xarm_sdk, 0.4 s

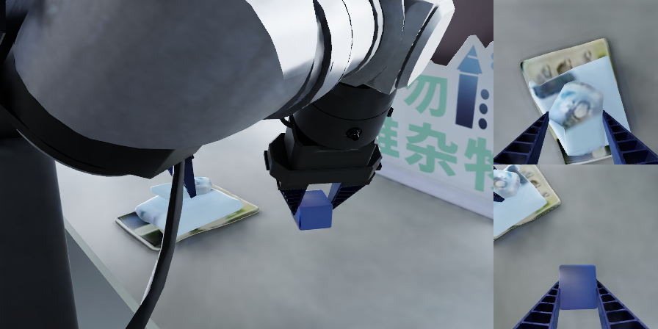R 268 -220 89, 25 51 -82, 89 -45 0, 40. L 217 8 51, 34 -5 -94, -15 -99 0, 68. Camera -134 -647 378, 54 76 -37, 81 -58 0
right.set_servo_cartesian([268.1, -220.1, 89.3, -179.7, -34.8, 63.1])
right.set_gripper_position(332)
left.set_servo_cartesian([216.7, 8.1, 51.2, 179.7, -20.0, -8.4])
left.set_gripper_position(558)

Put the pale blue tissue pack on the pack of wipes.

right.set_servo_cartesian([268.1, -220.0, 89.2, -179.7, -34.8, 63.1])
right.set_gripper_position(274)
left.set_servo_cartesian([214.9, 5.3, 42.7, 180.0, -19.9, -8.8])
left.set_gripper_position(746)
